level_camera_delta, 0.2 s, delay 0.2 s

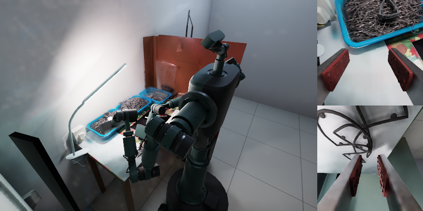R -108 788 655, -30 79 -53, 87 0 -49, 17. L -301 679 735, -39 77 52, 80 0 60, 46. Camera 826, 0 56 83, 100 0 0

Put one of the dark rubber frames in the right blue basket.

R498512502500500500499 L500500500500500500499
